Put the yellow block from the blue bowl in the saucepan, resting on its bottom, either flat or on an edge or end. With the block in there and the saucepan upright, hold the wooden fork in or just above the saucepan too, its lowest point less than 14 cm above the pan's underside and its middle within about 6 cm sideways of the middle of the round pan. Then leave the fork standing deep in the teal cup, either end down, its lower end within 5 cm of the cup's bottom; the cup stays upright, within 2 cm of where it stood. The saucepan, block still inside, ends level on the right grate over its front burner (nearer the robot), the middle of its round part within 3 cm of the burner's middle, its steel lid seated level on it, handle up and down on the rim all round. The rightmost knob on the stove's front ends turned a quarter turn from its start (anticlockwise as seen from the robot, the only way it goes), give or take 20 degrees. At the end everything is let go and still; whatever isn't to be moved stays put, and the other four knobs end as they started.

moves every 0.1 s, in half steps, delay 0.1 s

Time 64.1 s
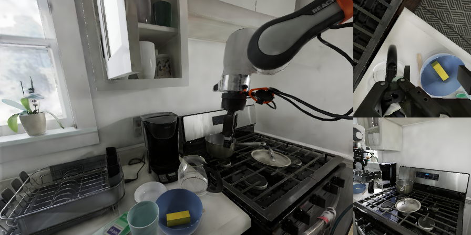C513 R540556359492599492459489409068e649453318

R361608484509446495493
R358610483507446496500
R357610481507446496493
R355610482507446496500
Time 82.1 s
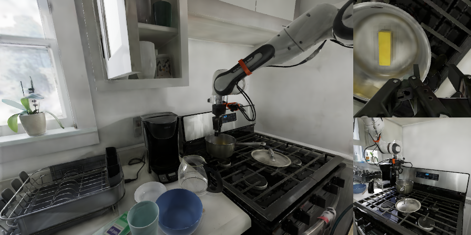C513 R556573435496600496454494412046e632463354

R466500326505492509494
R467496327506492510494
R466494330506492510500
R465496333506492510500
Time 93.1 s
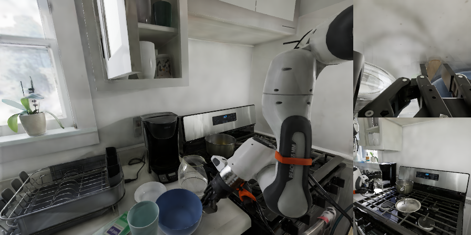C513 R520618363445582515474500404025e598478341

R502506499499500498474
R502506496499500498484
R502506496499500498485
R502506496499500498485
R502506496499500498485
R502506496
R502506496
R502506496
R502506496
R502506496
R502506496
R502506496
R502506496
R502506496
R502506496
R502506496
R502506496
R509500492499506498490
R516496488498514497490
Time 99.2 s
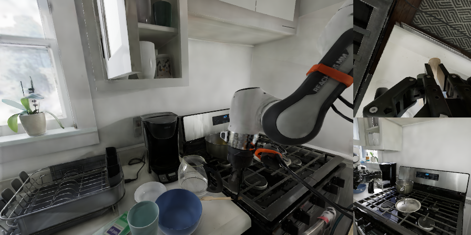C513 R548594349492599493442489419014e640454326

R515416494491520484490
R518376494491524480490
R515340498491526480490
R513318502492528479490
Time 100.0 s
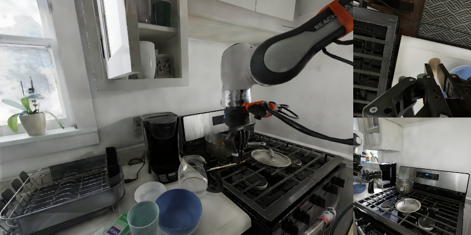C513 R551559357504599487420496440014e652453322

R530482659495548491490
R526502661493546492490
R521510659493546492490
R516512659493546492490
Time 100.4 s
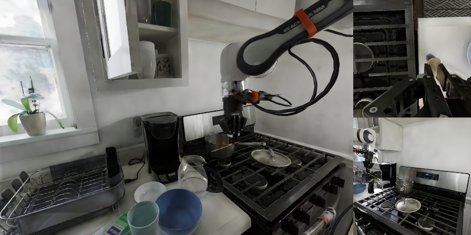C513 R557557382502599486408496461014e649453327

R515510660494544494490
R513510661494544494490
R512508664494544494490
R510508665494546494490
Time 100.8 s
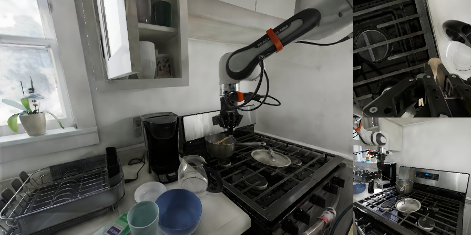C513 R561559408500599486401497483014e642455336

R509508663494546494490
R507510663493546495490
R503508649492542498490
R499508637492540498490
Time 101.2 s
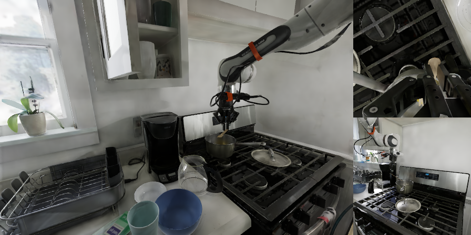C513 R566561433498599487400499506014e634459347

R493506608493532500490
R488502583493524500490
R482498545491516501490
R481494518491508501490
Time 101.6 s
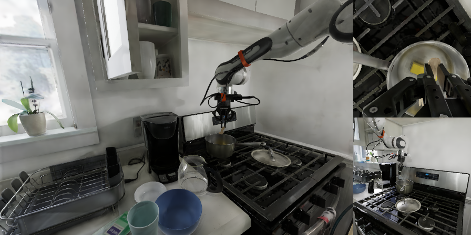C513 R568563448497599487402500520014e629464356

R480492502492504502490
R483490494492502502490
R486490492492502502490
R488490491492502502490
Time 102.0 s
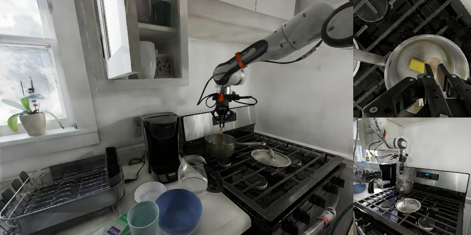C513 R567563449497599486402500521014e628466358

R490492494
R494496497
R496500498
hold
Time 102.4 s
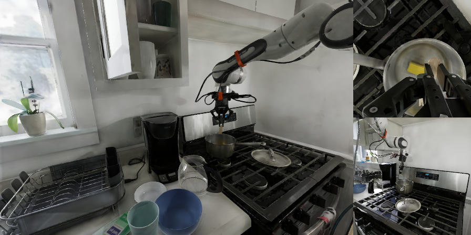C513 R566562449496599483403500522014e627467359

hold
hold
hold
hold
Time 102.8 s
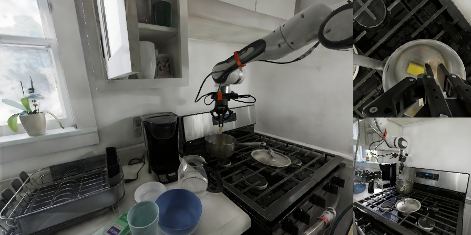C513 R565562449497599483402500522014e627467359

hold
R490494478498504501490
R478488457495506503490
R456476421488512507490
R444464392482516508490
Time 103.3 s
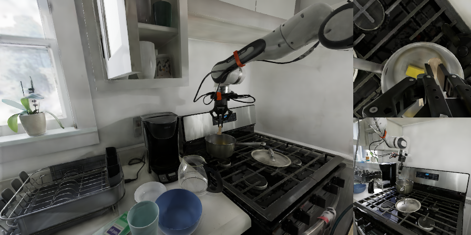C513 R562562445495598481403500524014e627466358

R432454364478520510490
R428450345477522511490
R426448337475524512490
R429450333474524511490
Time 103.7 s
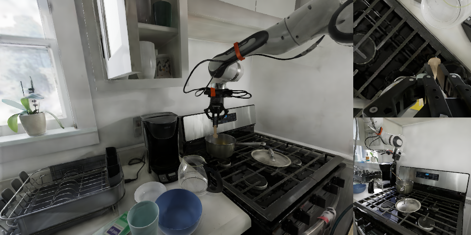C513 R549555426487594470406498534014e628464353

R431454334474526511490
R430456335474526511490
R427462339475526512490
R424466341477526511490
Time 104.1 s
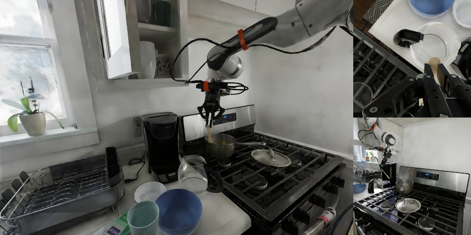C513 R535548403477588458410498544014e630460346

R419474348479528512490
R414480351479528512490
R411488355480528514490
R409492359480528514490
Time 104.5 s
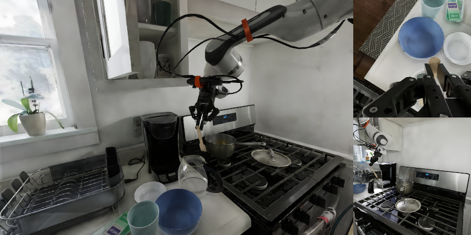C513 R519544380466580450416499555014e631458340

R404498364482530513490
R402502367483530515490
R398508372485530514490
R398512376485528514490
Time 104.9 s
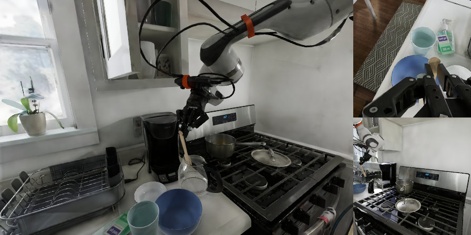C513 R501543359453570446424498565014e630458336

R394518381485528514490
R390522386485528514490
R394526397485526511490
R399528406487524510490
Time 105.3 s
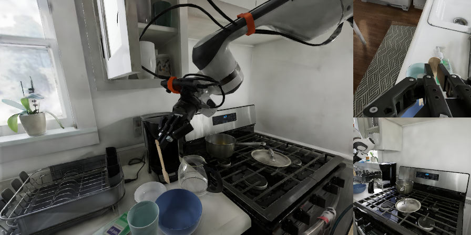C513 R485544339441561447432499574014e625459334

R416522431491520508490
R428516452493516508490
R453510479497510506490
R473506497500506504490
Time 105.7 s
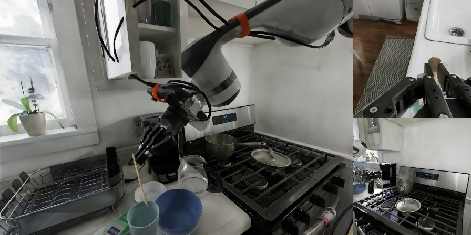C513 R474546328435555448438502579014e619461333

R487504510
R493504511504504502490
R497504511504502502490
R497504511
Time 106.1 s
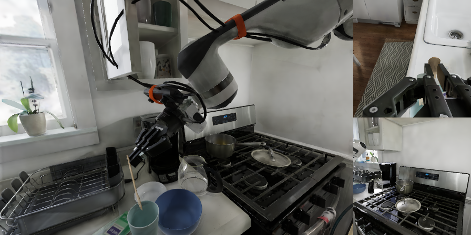C513 R472546328434555448439502579014e618462333

R500504507
R499504505
hold
hold
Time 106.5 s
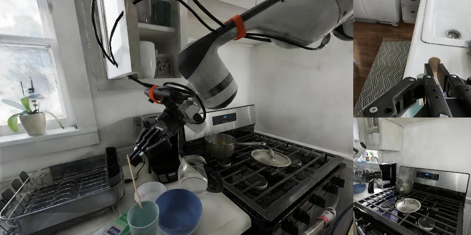C513 R472547329434555449439501579014e618462333

hold
hold
hold
R502518499
R502540499
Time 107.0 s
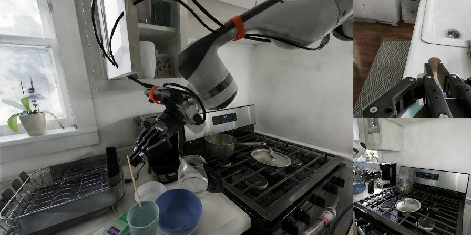C513 R472547329434555449439500579014e617463334

R503570501
R504594502
R506608503
R506612503
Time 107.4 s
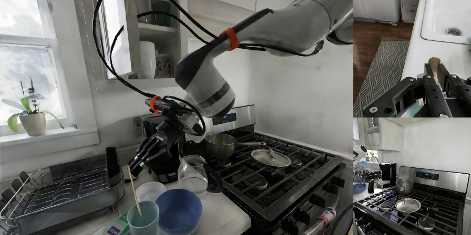C513 R472558329433554449439500580014e613465335

R506606503
R505598501
R503580501
R501566502
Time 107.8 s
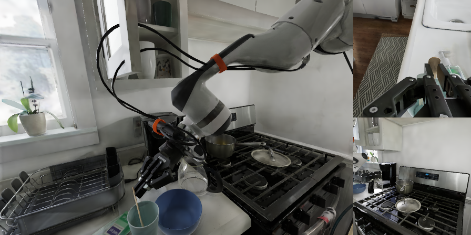C513 R473574330434555449439501580014e607470338

R498552501
R497546502
R497530502
R496516500
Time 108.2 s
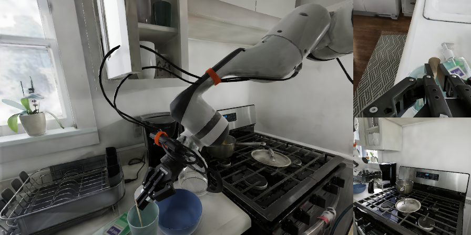C513 R474581330434555449439501579014e604473340

R496504500
R496498500
hold
hold
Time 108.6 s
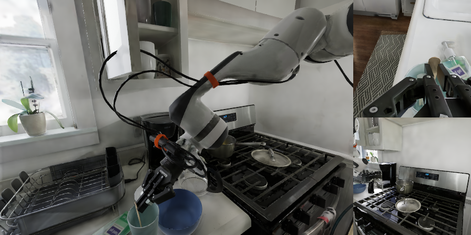C513 R473582330434555449439501579014e603474340

hold
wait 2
R502502499502500499521
R502502499502500499521
R502500499500500500521
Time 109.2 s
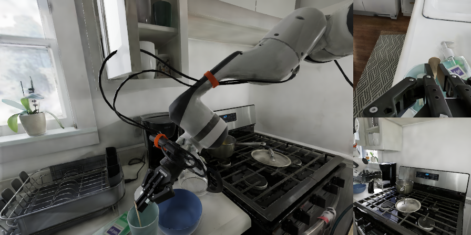C513 R473582330434555449440500580022e603474340

R502500499500500500513
R502500499500500500505
hold
hold
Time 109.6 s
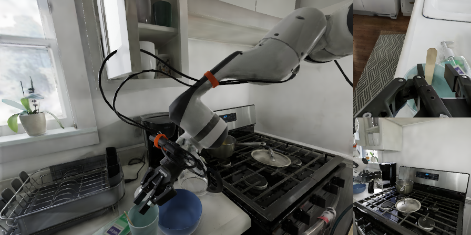C513 R473582330434555449439500580035e603473340

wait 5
R515484510
R530470520
R558442540
R586416556502498499500
R626410566509490492500
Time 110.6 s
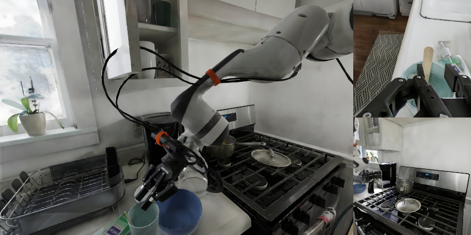C513 R476578334433555451440499580035e608470340

R657412566515484486500
R680428559520480479500
R692444552523478475500
R699456548526476473500
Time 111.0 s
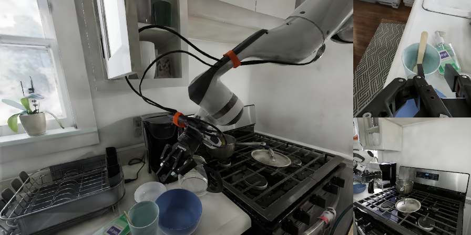C513 R495568346440564452433493574035e622461336

R699462548528476472500
R698468554528476472500
R695470558528478472500
R692478564526480473500
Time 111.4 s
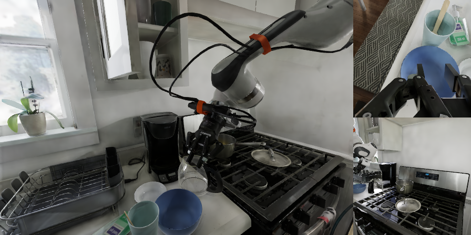C513 R520564356455577456422490562035e638455330

R689482571525482476500
R683490576524484477500
R679494581523484480500
R673500587521484481500
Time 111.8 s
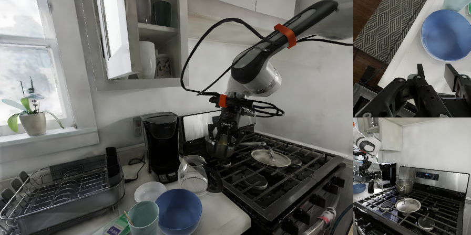C513 R544562368467587464416490554035e650453325

R669504592520482483500
R665510596520484483500
R660514599519484484500
R656518601516484484500
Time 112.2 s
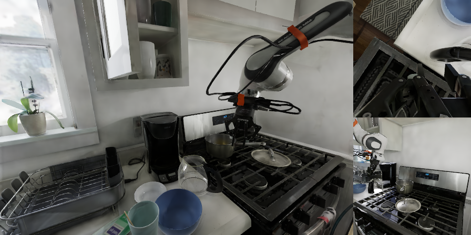C513 R566564384475593471412491546035e656453322

R653520603514486485500
R650522607514486485500
R648524608514486485500
R647526609513486486500
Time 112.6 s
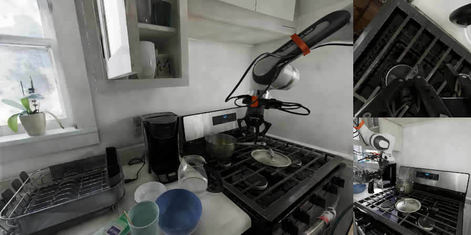C513 R587567400482596478409492540035e657453322

R644528613513486486500
R641530619514486485500
R638530626516486484500
R637530628516486484500
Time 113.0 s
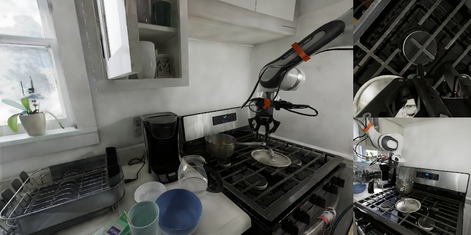C513 R608571415488598484406494534035e657453326

R638530630514486485500
R631528623513486486500
R623526616513488486500
R601522594511490487500
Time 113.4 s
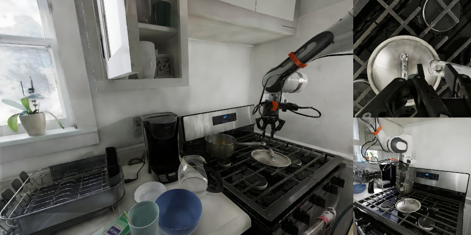C513 R626574432493599491404496528035e655453333

R581518576509492488500
R552512550504494491500
R532506532502494492500
R522502522500496493500
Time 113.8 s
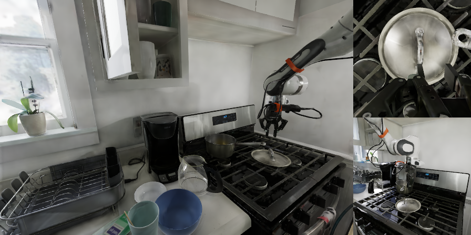C513 R634577440496600494403497525035e654454338

R518500515500498493500
R519498512501498495500
R518498511501498495500
R517500509
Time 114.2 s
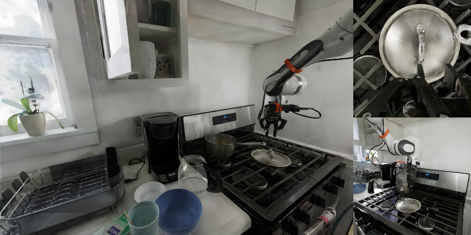C513 R634576441497600495403498524035e653454340

R513500506
R509502504
hold
hold
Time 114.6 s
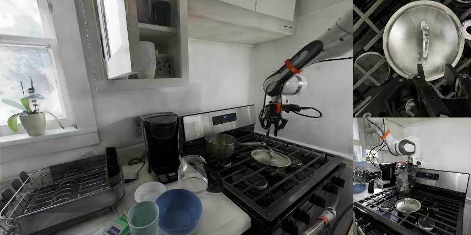C513 R636577442498600495403500524035e653455340

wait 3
R499522498
R498544497500502500500
R498574497
R496596493500504500500
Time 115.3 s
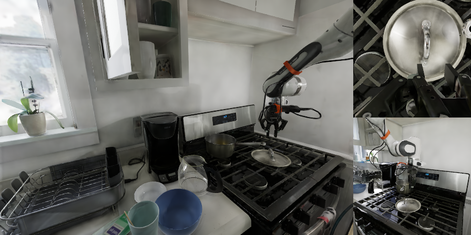C513 R637580442499600495403501524035e652455343

R493602492
R491600492
R488586491
R486574492
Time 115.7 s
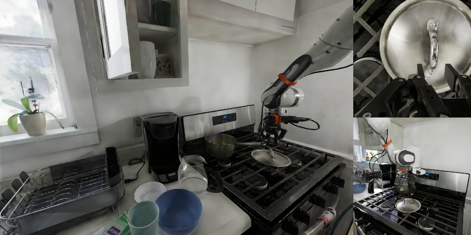C513 R637595441501600494403502525035e648458350

R487548494
R487526494
R488510495
R488502495
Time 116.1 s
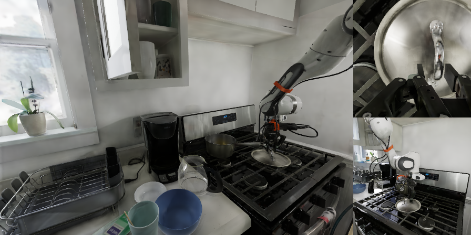C513 R637601441501600494403503525035e646460354

R488500495
R487500494
R490500494
R493500492
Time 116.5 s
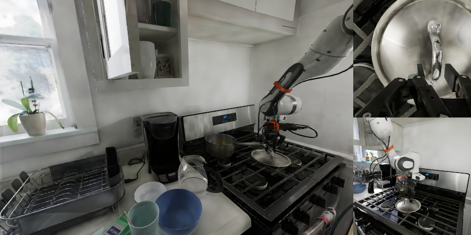C513 R636601441499600495403501525035e646460354

R499498494
R500498496
R501496497
R501494497
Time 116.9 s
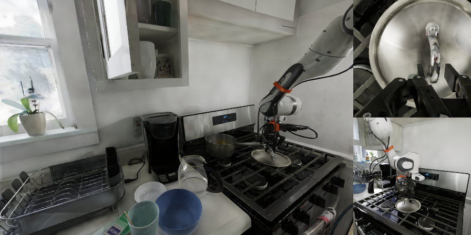C513 R636601441499600495403500525035e646460354

R501494497
R501496497
hold
hold
hold
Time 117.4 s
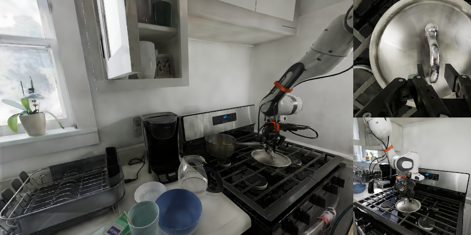C513 R636601440499600495403500525035e646459354

hold
hold
R501500502500500500464
R501500502500500500464
R500500500500500500467
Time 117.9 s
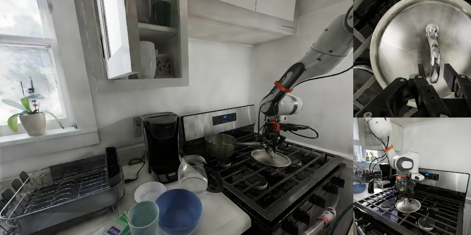C513 R636601440499600495403500526024e646459353

R498500501500500500476
R498500501500500500485
R498500501500500500487
R498500501500500500487
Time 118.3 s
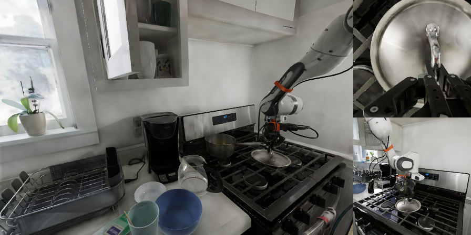C513 R636601440499600495403500525012e647459353

R498500501500500500487
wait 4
R500478504
R500456507
R492438542
R487426573
R482430608
R478442629
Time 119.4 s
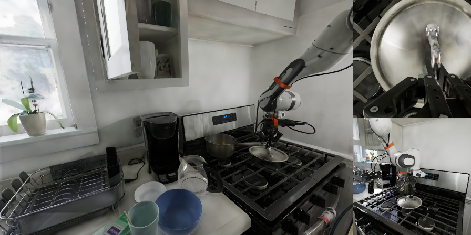C513 R633592447497600496403498525012e646459354

R475446637
R471448637495502496490
R464420604494506497490
R456388572494510497490
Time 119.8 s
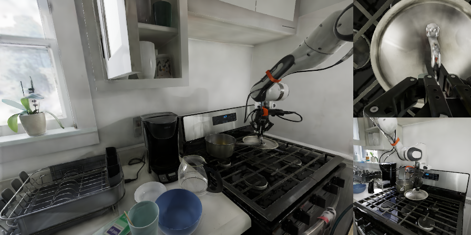C513 R630582464498600497403499524012e644462358

R431396536495532499490
R409412511496552498490
R384450491496574498490
R366478481496586498490
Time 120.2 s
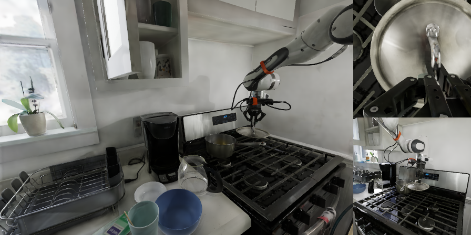C513 R618569469496600496410498543012e642463359

R357494477496594498490
R356500480496600498490
R360502486498600497490
R363504492499600498490
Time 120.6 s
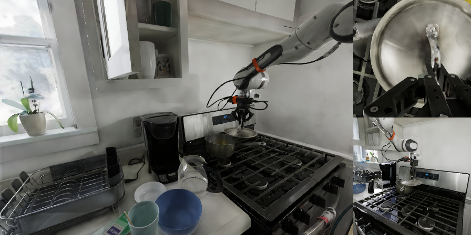C513 R597568463495600496438500578012e637463358

R374506499501592497490
R384508503501586497490
R402506506501572497490
R414506508502564499490
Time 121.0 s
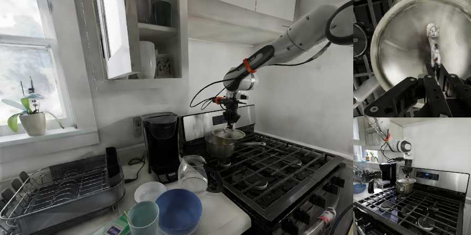C513 R579569460494600498475501597012e631465358

R434504510502550499490
R450502513502540499490
R467500515502528499490
R481500516502518499490
